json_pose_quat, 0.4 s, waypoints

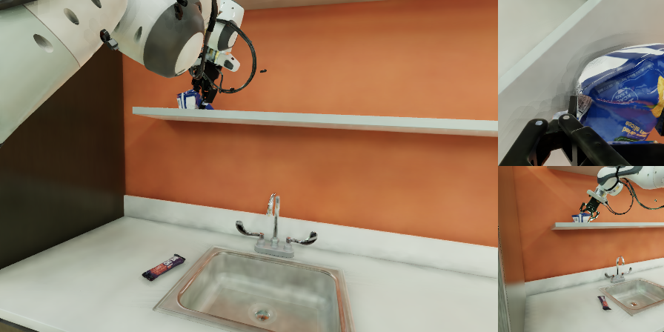R 765 103 541, 30 48 -82, 44 69 57, 69. Camera -76 -352 454, 95 28 -15, 29 -96 5
{"arm": {"position": [0.765, 0.103, 0.541], "rotation": [0.082, 0.268, 0.916, 0.289], "gripper": 0.069}}

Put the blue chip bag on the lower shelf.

{"arm": {"position": [0.765, 0.105, 0.542], "rotation": [0.081, 0.268, 0.916, 0.288]}}
